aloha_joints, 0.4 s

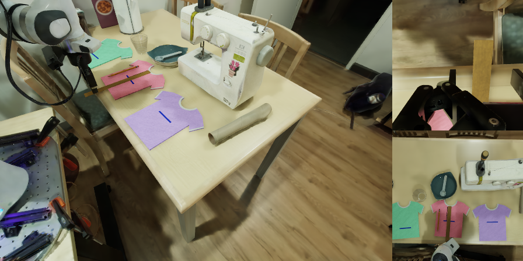R joints 46 21 2 -141 2 159 41, 302 349 34, -6 -2 -100, -10 99 -1, 70. Camera 351 -428 552, 32 53 -78, 86 -50 1
[0.803, 0.373, 0.043, -2.454, 0.042, 2.777, 0.714, 0.80]

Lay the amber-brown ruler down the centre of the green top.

[0.865, 0.390, 0.003, -2.492, 0.001, 2.873, 0.786, 0.80]
